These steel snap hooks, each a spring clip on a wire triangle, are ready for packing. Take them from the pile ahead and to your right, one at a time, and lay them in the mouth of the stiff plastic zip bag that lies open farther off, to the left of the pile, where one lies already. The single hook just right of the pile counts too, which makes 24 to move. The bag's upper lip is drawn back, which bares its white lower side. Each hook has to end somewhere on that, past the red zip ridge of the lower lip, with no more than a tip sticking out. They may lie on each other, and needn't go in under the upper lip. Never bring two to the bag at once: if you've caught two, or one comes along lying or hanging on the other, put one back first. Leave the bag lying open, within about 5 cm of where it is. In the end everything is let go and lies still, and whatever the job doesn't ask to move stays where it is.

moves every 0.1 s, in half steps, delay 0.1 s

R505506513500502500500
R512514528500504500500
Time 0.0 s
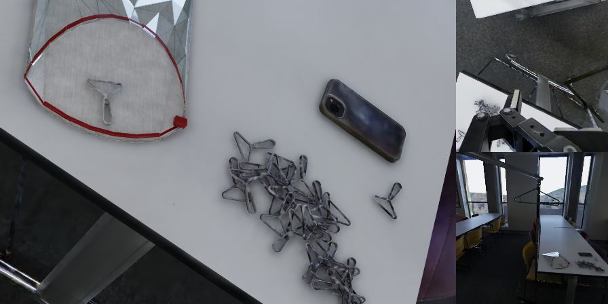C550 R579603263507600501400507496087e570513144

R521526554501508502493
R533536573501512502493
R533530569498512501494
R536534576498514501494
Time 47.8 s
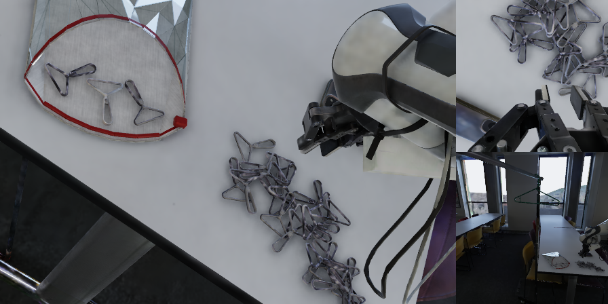C550 R616657358502600506401503487031e584538253

R538508506494518506500
R532508506494516506500
R527508505496514506500
R517508505496510506500
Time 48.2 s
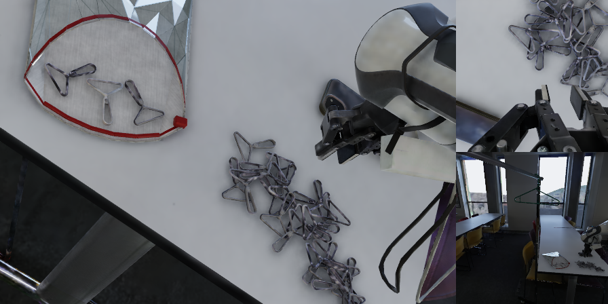C550 R623658357502600503400502494031e586541254

R513506506498510505500
R512506504498510505500
R514506503498510505500
R516506503496510506500
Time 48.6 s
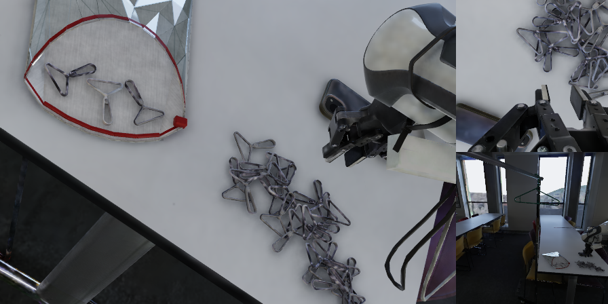C550 R626658357502600501400502497031e587542255

R514506503496508506500
R508506506498508505500
R502506506500506506500
R498506505500506506500
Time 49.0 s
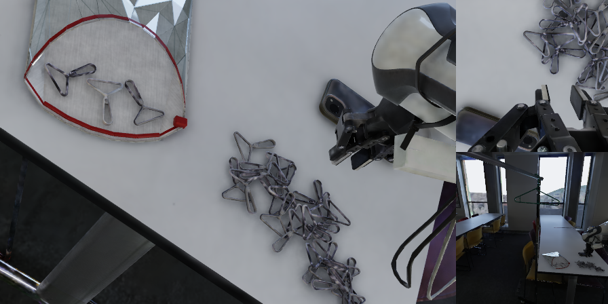C550 R628658357502600500400502499031e588543255

R496504506500504506500
R496504506499504504500
R496504506499504504500
R497504503
R499504503
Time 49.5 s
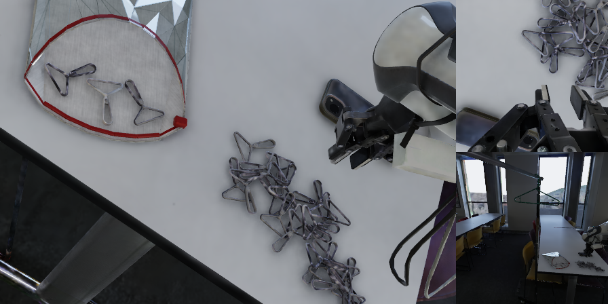C550 R628658357501600500400501500031e588544255

hold
hold
hold
hold
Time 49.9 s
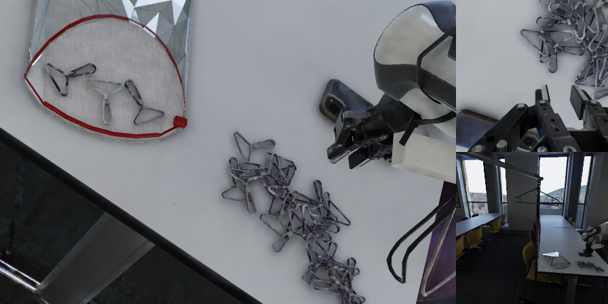C550 R628659358500600500400500501031e588545256

hold
R499508498
R499516498
R499530496
R499542498
R500548500
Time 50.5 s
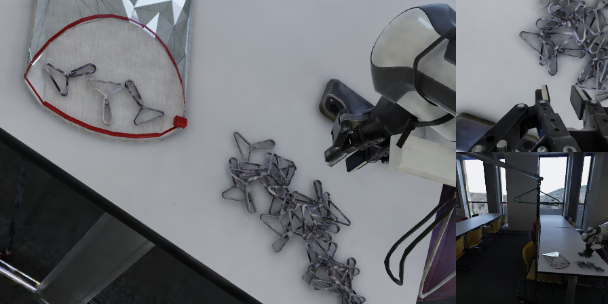C550 R628661357500600499400500501031e589546256

R501548504
R503540508
R503532509
R502526512
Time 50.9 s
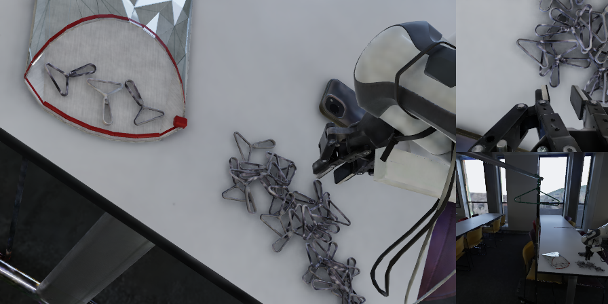C550 R627668356499600497400500501031e589549257

R502522512
R502516512
R502516512
R502516512
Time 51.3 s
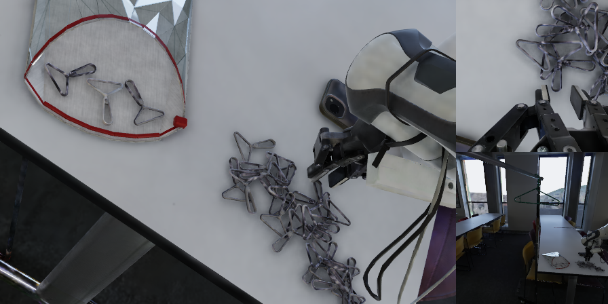C550 R627671356500600497400500501031e589551258

R501514510
R501514510
R501510510
R501508510
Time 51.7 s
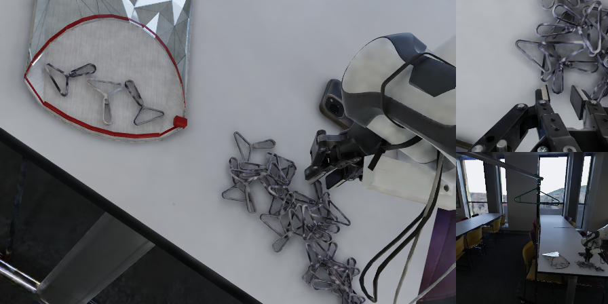C550 R627672356500600497400500501031e589552259

R501506510
R501504510
R501504510
R501502510
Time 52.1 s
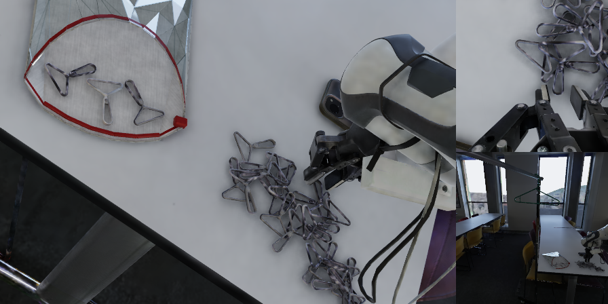C550 R628673356500600497400500501031e589552259

R500504506
R499502504
hold
hold
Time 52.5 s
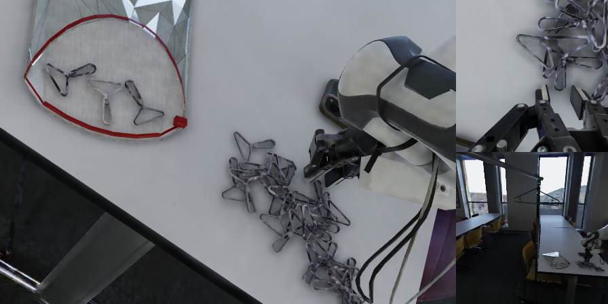C550 R628673357500600500400500501031e589552259

hold
hold
R499500498501500502470
R499500498501500502470
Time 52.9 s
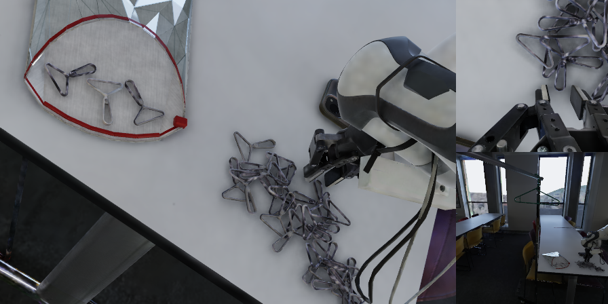C550 R628673357501600500400501501029e589552259

R499500498501500502473
R499500496500498500483
R499500496500498500488
R499500496500498500488
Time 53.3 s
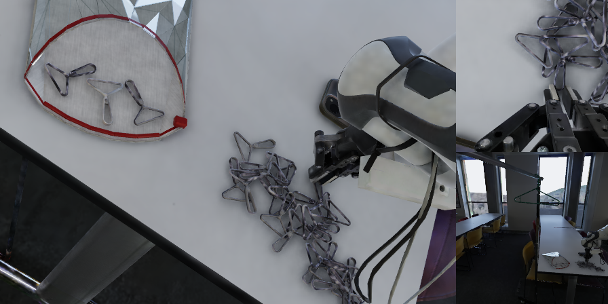C550 R628673358500600500400500501012e589552259

R499500496500498500488
hold
R499500496
R499500496
R499500496
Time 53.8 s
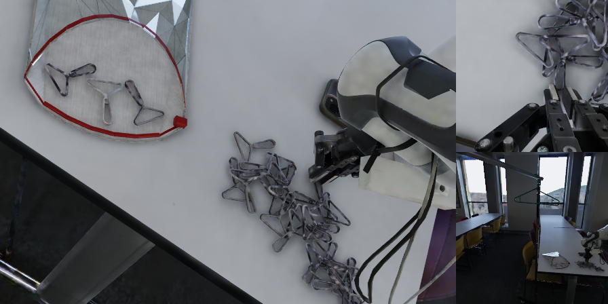C550 R628673358500600500400500500012e589552259

R499490496
R499480496
R498462494
R499442496
R490418491
R483400481
R470400468
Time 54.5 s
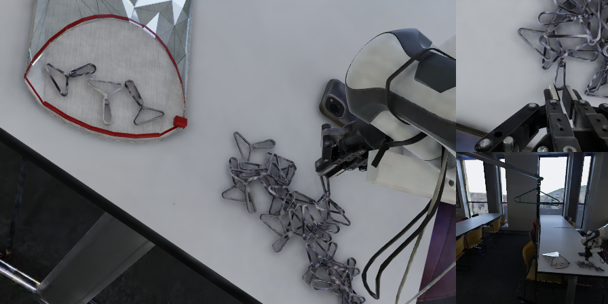C550 R628668358501600502400501500012e589549257

R462404458494500502490
R467432461494502500490
R478456468494502500490
R487478477494502500490
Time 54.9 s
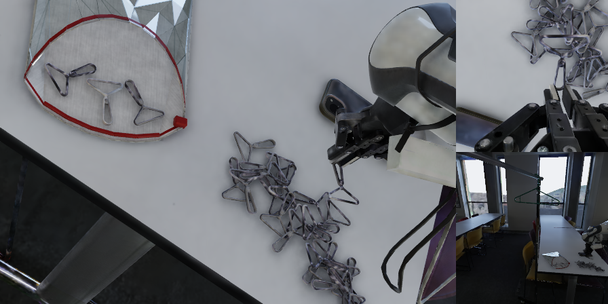C550 R624657356500600502400500499012e587540253

R496488482494504500490
R498490488496504499490
R499488492
R500486494
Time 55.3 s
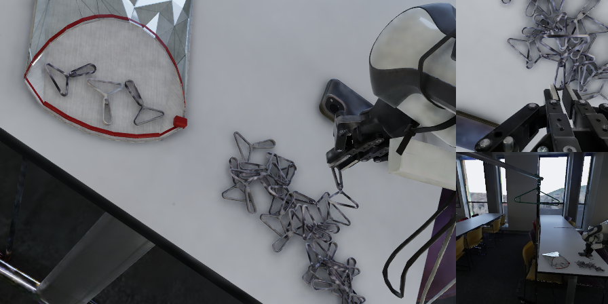C550 R623656354499600501400499499012e586538252

R501488496
R501492497
R502496499
hold
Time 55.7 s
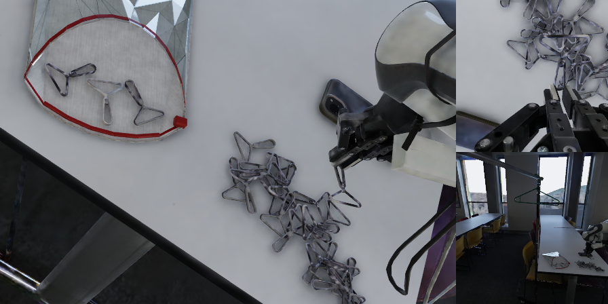C550 R622654353499600500400499501012e586537252

R504504499
R504504499
R503502501
hold
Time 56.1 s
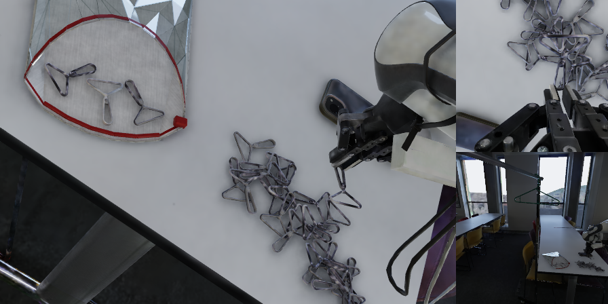C550 R622654353499600500400499501012e586537252

hold
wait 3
R487502507502502499490
R472502510504506501490
R444504516508512499490
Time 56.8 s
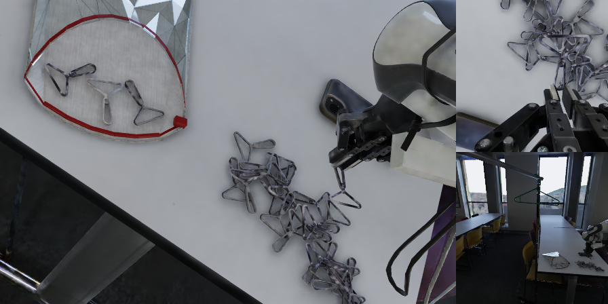C550 R622654353500600500400500502012e585537252

R422504519511518500490
R433502513511514500490
R427500511511516502490
R425498510514518503490
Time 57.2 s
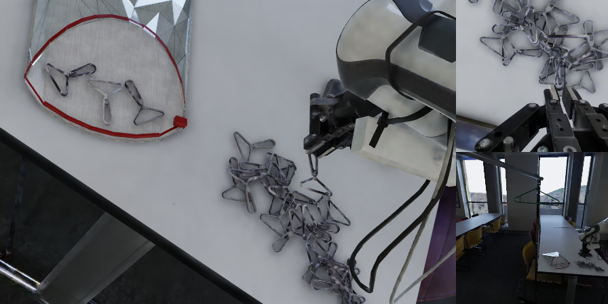C550 R612655356501600503400501508012e581536252

R417498513515522505490
R407500512515524507490
R401500514515524507490
R401500514518524508490
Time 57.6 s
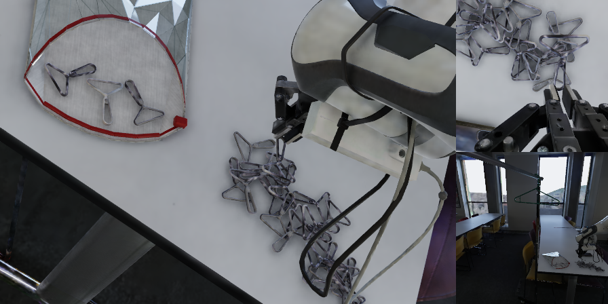C550 R600656359501600509402500518012e576534252

R403498513518524508490
R405498513516526509490
R407498512516526509490
R407498514516526509490
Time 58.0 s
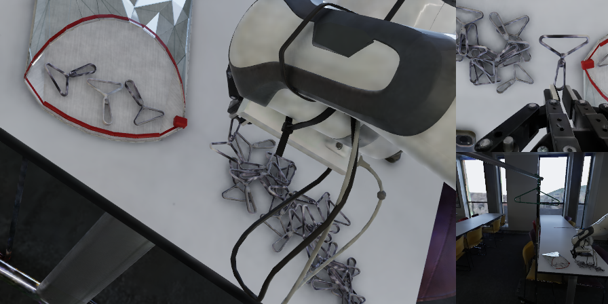C550 R585656362500599517404495528012e570533252

R408500516516524509490
R409500518516524509490
R412502521514526510490
R414506527514526510490
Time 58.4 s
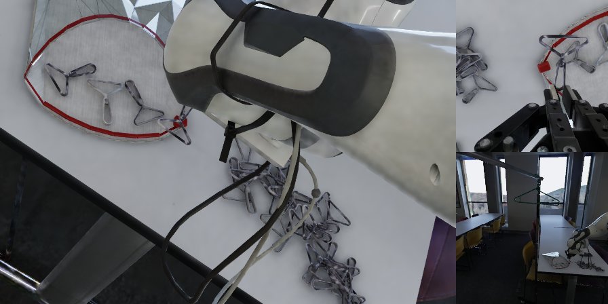C550 R570657365499597524408490538012e564533252

R415508530514526510490
R419520540513522508490
R424534548513520508490
R434540553512518509490
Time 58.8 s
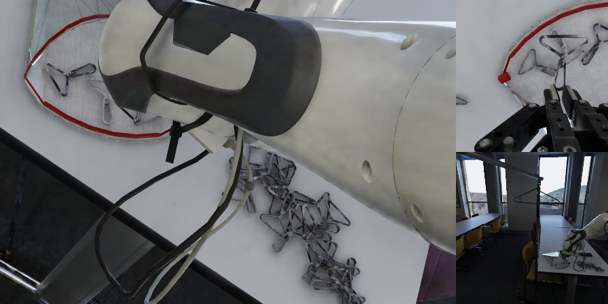C550 R556656368499596529413484547012e557534252

R458558560508514506490
R480574562506508504490
R496568561505506502490
R504560560505504502490
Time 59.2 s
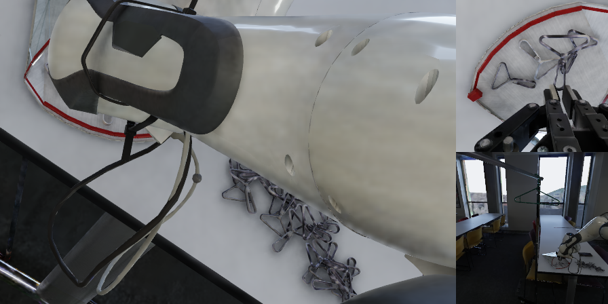C550 R548662372499595532416482551012e553540255

R503544550506504504490
R501530538506504504490
R500522530504502505490
R502516523504502505490
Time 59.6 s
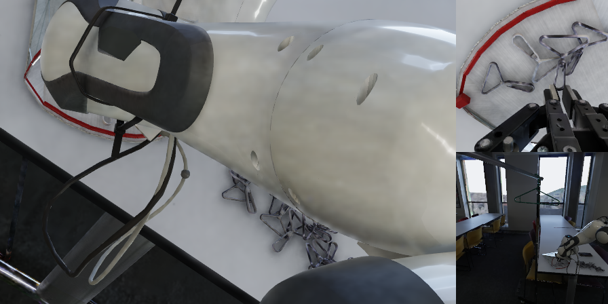C550 R548668376500595532416482552012e552546258

R500512519504502505514
R502512516504502505510
R502510516504502505510
R502510516
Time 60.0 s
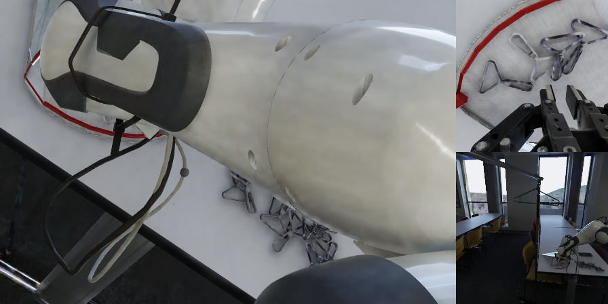C550 R548668377500594533417481552021e552547259

R501498510
R499484504
R502460489
R508440469499500503500
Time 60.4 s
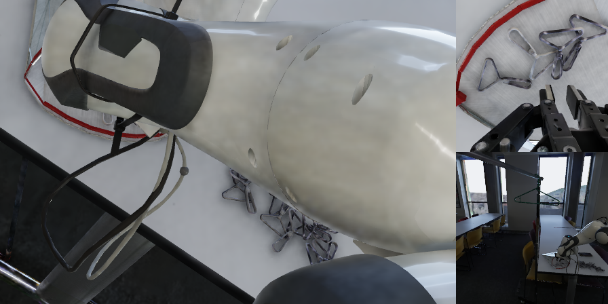C550 R549667378499594534417481552022e552546259

R530440447495502504500
R553450428489504504500
R567464414484504504500
R577476413482504504500
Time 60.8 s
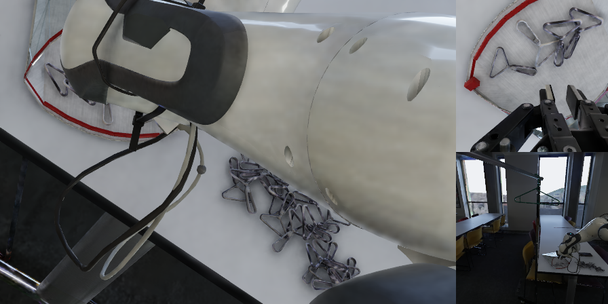C550 R551661376499594534418480554022e554541256

R580484414482502504500
R580488416482500504500
R552490432486498503500
R552492437487498505500
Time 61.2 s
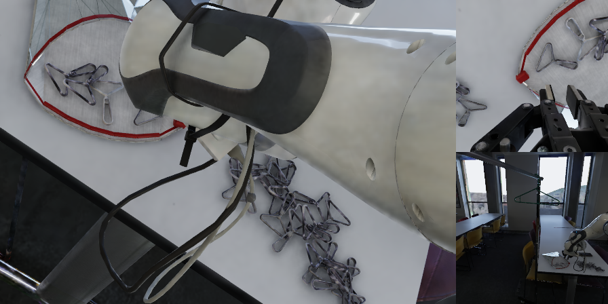C550 R566658366501596527421484559022e559534252

R552492439487500505500
R566494434485500505500
R551492448489498504500
R556492448489498504509
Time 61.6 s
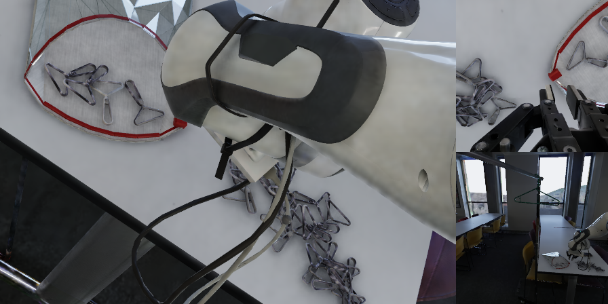C550 R575659360501598522422487561022e563532250

R559494445487500505509
R568496440485500505507
R551494452489500504500
R555492451489500504500
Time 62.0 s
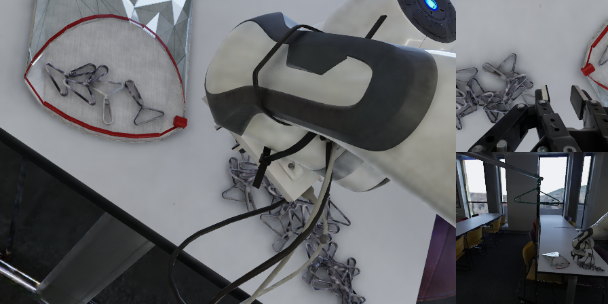C550 R586659354501599517423490564031e567530249

R556494448487500505500
R566494442487500505500
R550492455489498506500
R553492453489498506500
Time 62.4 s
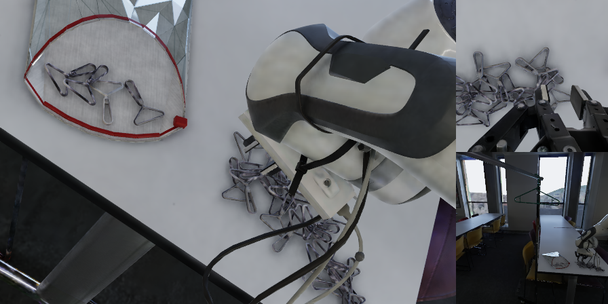C550 R596659349502599511425494566031e570529248

R555494451489498506500
R558494449489500504500
R547494458491498505500
R539492461491498505500
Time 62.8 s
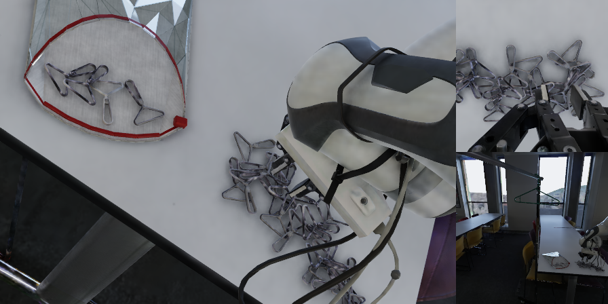C550 R606660344502600507427497568031e573529248

R530492466491498505500
R525492470493498505500
R523492475493496505500
R520492478495496504500
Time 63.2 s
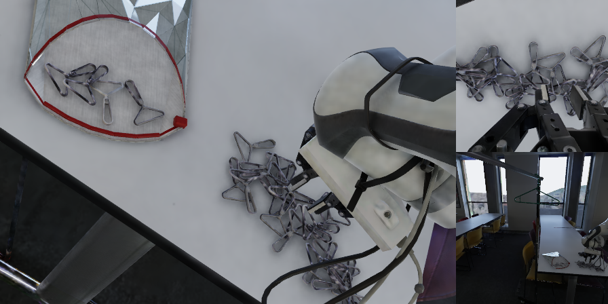C550 R612660340501600504428499569031e575528247

R513492483495496504500
R511490483495496504500
R510490486495494504500
R512490485495494504500
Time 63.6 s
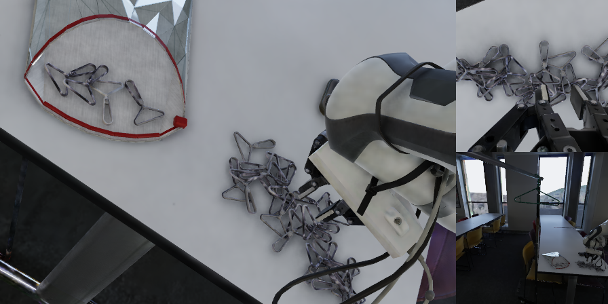C550 R615660338501600502428500570031e576528247

R516490486495494504500
R512492487497496503500
R509492490497496503500
R502492493497494503500
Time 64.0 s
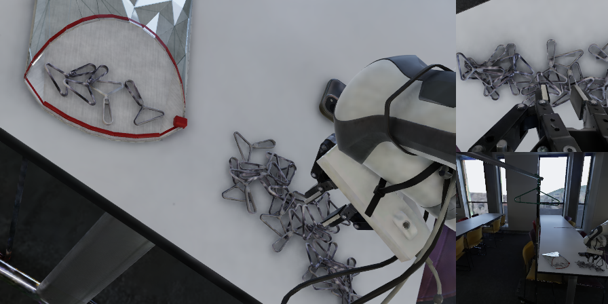C550 R617660337501600501429500570031e577528247

R500492494497494503500
R498492494497494503500
R498492494497494503500
R499492496
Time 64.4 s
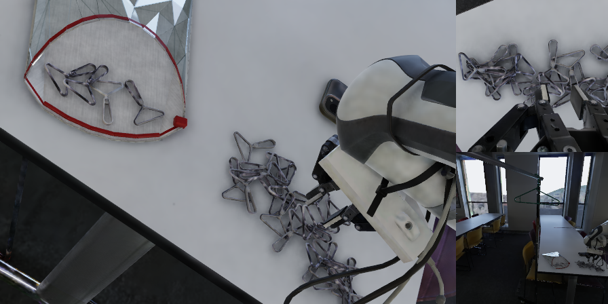C550 R617660336501600500428500570031e577528247

R501494497
R499496498
hold
hold
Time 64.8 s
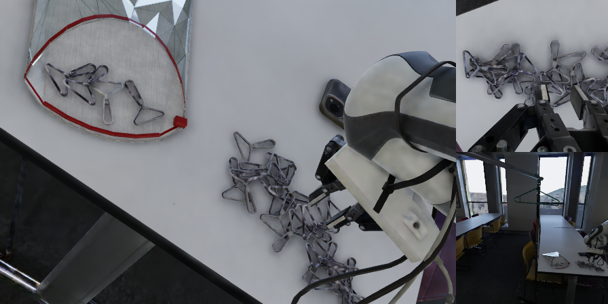C550 R617659336500600499427501568031e577528247

R496502501
R496502501
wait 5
R494506494
R487510488
R479516476
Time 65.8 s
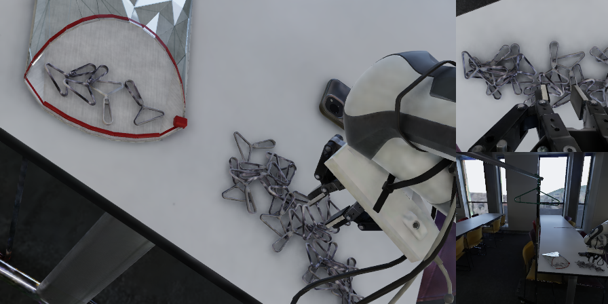C550 R617659336500600499427500568031e577528246

R471520468
R465526462
R462528458
R469520467506502498500
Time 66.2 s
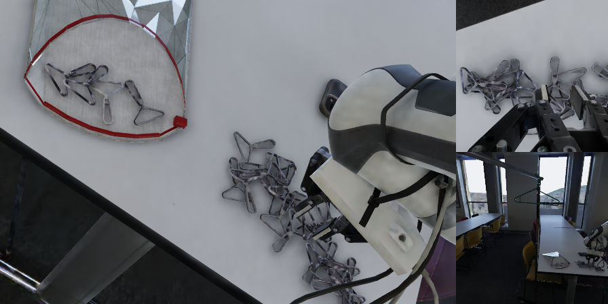C550 R613663332499600498426501567031e577528246

R474522475506504498500
R481524481506504498500
R484524485506504498500
R488524490503504497500
